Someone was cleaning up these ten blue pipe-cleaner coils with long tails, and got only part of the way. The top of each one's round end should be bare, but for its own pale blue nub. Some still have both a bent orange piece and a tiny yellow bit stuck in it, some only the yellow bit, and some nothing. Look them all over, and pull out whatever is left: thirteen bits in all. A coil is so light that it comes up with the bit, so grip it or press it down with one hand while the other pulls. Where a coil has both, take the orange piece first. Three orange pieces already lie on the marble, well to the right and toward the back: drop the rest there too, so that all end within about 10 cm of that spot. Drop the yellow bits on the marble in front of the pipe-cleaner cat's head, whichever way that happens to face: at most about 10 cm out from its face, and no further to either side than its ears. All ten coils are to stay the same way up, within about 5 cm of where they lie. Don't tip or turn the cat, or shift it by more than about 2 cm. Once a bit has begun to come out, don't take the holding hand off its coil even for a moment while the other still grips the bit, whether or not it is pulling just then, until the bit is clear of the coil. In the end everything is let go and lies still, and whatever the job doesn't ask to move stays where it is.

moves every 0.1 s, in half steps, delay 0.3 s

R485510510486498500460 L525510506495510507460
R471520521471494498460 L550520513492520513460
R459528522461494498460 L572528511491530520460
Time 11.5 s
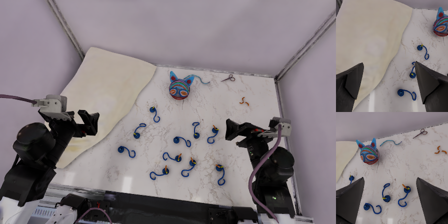C564 R569646311499515599594533496086 L435638316514528595599492488086

R452526519459494498471 L582530508491534522473
R456534501457496496476 L579524498495534523478
R458530488459498496488 L575516489499536522490
R459528482461498496500 L572514479503536522500
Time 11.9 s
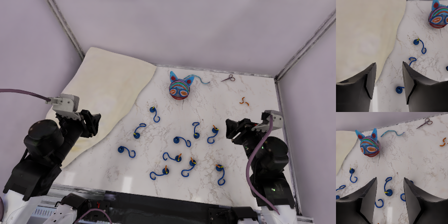C564 R564650314495528596595532496037 L443643317521535591598497479038

R458534478459500496500 L571522477503536522500
R460540474457500494500 L569530472503536522500
R459536472459500494500 L566540468503536522500
R459536472459500494500 L563544464503536522500
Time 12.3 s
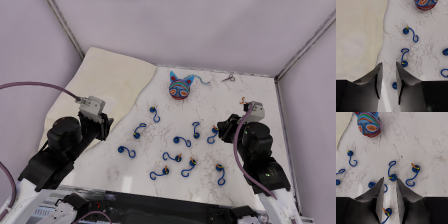C564 R555656314490548587596529495020 L455649315534541585592505461022

R459534470459500494500 L563540464505538519500
R457534468459502494500 L563536462507538517500
R457534468461502494500 L561536461508538515500
R457534466460502492500 L560538457508538515500
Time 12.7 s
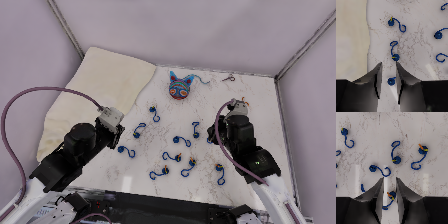C564 R547663310488566574597525493020 L464656308545547576581514443022

R459534466460500492500 L562538452510540513500
R457532466460500492500 L559536451510540511500
R456532464460500492500 L559536449510540511500
R454532460460500492500 L559534447509540509500
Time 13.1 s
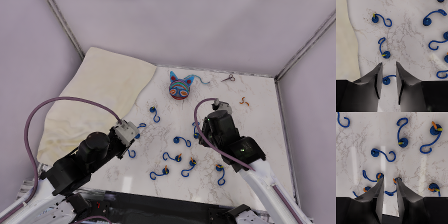C564 R539670306488581558597521491020 L472663301553552567568522430022

R451530459460500492500 L559534445509542509500
R449532457458498492500 L556538441509542509500
R449532455459498494500 L554538439509542509500
R449532453459498494500 L553538437509542507500
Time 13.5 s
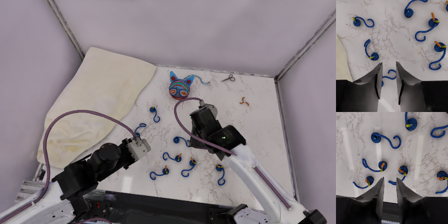C564 R531676302491591541598515490020 L479671293561555557551528419022

R448530451456498492500 L551536438509542507500
R446528451456498492500 L551536438507542507500
R446528451456498492500 L551536436507542507500
R450530447458498490500 L549542438507542505500
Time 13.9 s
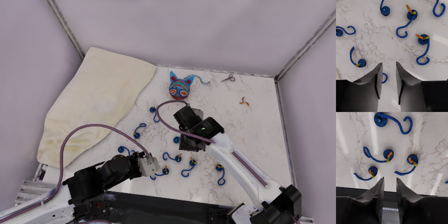C564 R522683297493597523599510490020 L486678283567559546532533411022

R453530444458498490500 L546546441507540505500
R469518456469500493500 L534530459506530501500
R476520459473500494500 L532526469506524497500
R483518464479502495500 L531524475505520495500
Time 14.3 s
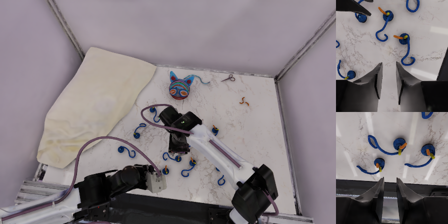C564 R513689292496600504600505491020 L491686274570563533511536407022

R479518467481500495500 L529530476503520495500
R481516470483500494500 L525526478504518497500
R487516478487500496500 L523516489503514493500
R491512483491502495500 L521508495503510491500
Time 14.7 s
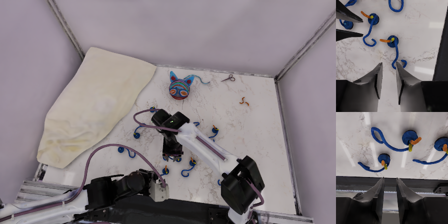C564 R508694288497600493600502492020 L494693270571565527501538407022

R494512485495502497500 L518508497501508492500
R495514482495502497500 L514510500501506494500
R497520482495500497500 L512510502499506494500
R499522482493500495500 L512510502499506494500
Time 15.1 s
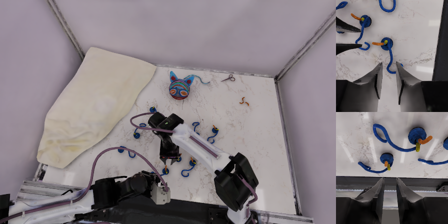C564 R506697286498599488600501492020 L495697269571566525496539408022

R501522482493500495500 L511510504499506494500
R502516484493500495500 L510504502501504494500
R504514483493500493500 L510500501501504494500
R506510485493500493500 L510496499501504494500
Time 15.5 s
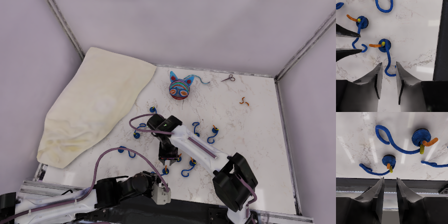C564 R505698286498599489600502492020 L496699269572566523495539408022

R506508485493500493500 L510496499499504494500
R506506485493500495500 L508496499499504494500
R506504485495502495500 L506498497
R506504485495500495500 L504498499
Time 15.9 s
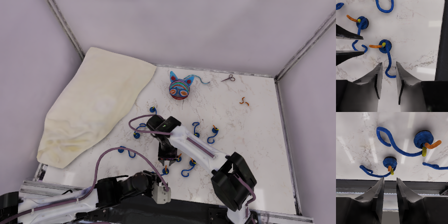C564 R504700286498599489600501492020 L496700269572565524495539408022

R506504487495500495500 L504498499
R507502491 L504496501
R507502495
R508500497
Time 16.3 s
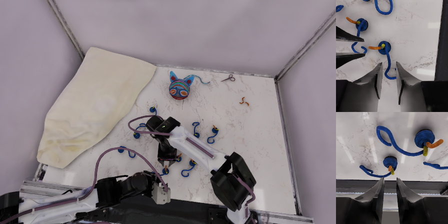C564 R504700285498599489600501492020 L497700269574564522494539408022

R506498497
hold
hold
hold
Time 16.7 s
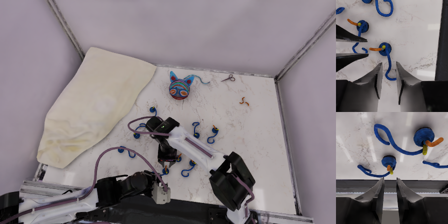C564 R505700284500599487600499492020 L497700269574563522494539408022

hold
R496510501 L501512504
R492520499 L501522508
R490526498 L501526508
R488528502 L499526508
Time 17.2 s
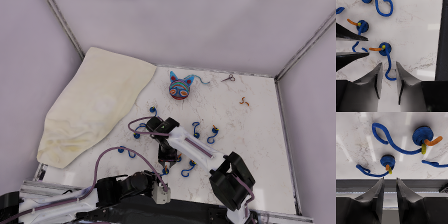C564 R505701283500599486600499492020 L497700269574563522494539408022

R484526504 L503516506
R484524504 L505512507
R485524506 L505514505
R486520504 L503512504
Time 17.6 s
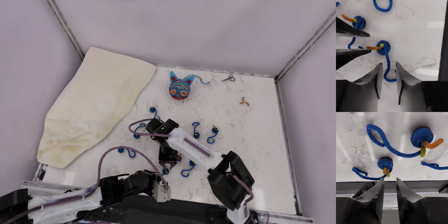C564 R506703282502599485600497492020 L497704271573564522494538408022

R487520506 L502512502
R489518506 L503510504
R489514506 L502506502
R488510504 L500504500
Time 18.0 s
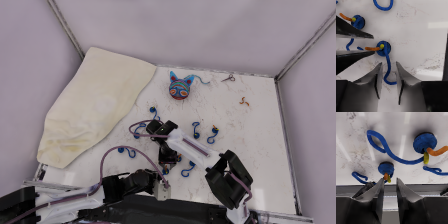C564 R505706282502599485600497492020 L497706272574564522494538408022

R488508504
R488506504
R490506503
R494504503
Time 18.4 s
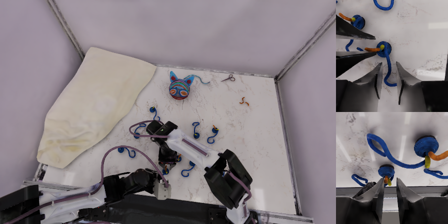C564 R505707282501599485600497492020 L497707272574564522495539408022

hold
hold
hold
hold
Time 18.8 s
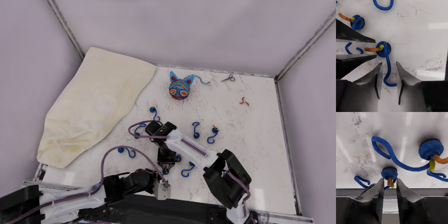C564 R504708283500599486600499492020 L497707272574563522494539408022

L502498500500500500478
L500500500500500500478
R500500500500500500480 L500500500500500500487
R500500500500500500480
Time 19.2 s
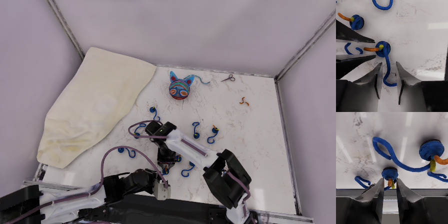C564 R504708283500599487600499492020 L497707272574563522494539408017

R500500500500500500488
hold
hold
hold
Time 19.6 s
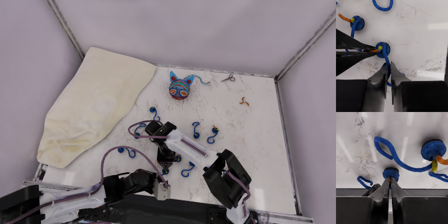C564 R503708283499599486600500492004 L497707272575563522494539408005

R502492500 L498506500
R502482500 L498510500
R502474500 L500510500
R502466500 L500510500
R502460500 L498510500
R500456500 L498508500
R500454500 L496506501
R498452500 L496504501
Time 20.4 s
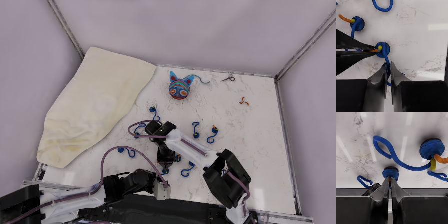C564 R504708283500599486600499492004 L498707272575562522494539408005

R498452500 L496502499
R496454503 L496500501
R494458503503500506497 L496500501
R494462503503500506497 L496500501
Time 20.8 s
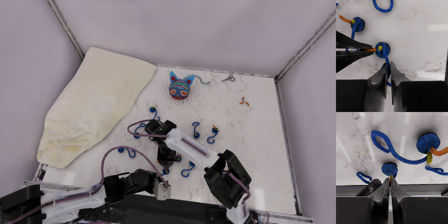C564 R504705283502599485600497492004 L498707272575562522494539408005

R493464505505500507497 L496500501
R493466505505500507497 L496500501
R493468505505500507497 L496500501
R493470505505500507497 L496500501
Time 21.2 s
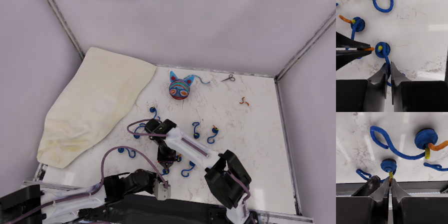C564 R505704282503599484600496492004 L498707272575562522494539408005

R495476505505500505497 L496500501
R498486502
hold
R502506498
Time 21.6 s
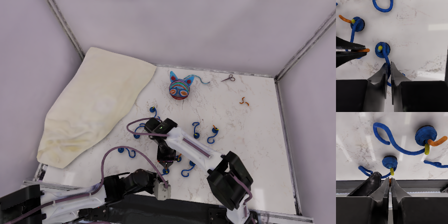C564 R504701283501599486600498492004 L498707272575563522494539408005

R500506500
R500506500
R500506500
R500506500
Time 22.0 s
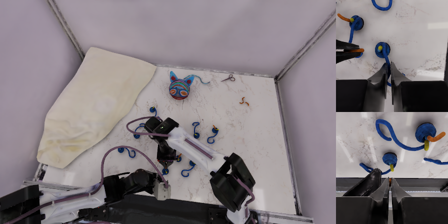C564 R504699283500599487600499492004 L497707272574564521494538408005

R500506500
R500506500
R500506500
R500506500
R517492518
R534476535502502498497
R553472555506502497497
R567470571507504495497
R575476570507502493497
R577480567509498491497
R577486567509496491497
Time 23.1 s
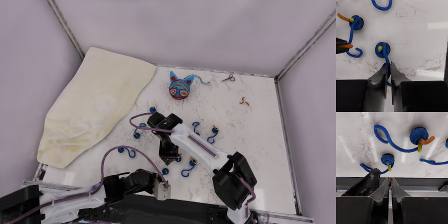C564 R507697288498599488599500490004 L497707272574564521494538408005

R576492565508496489497
R579496569506498489497
R581502569506498489497
R581506567506498489497
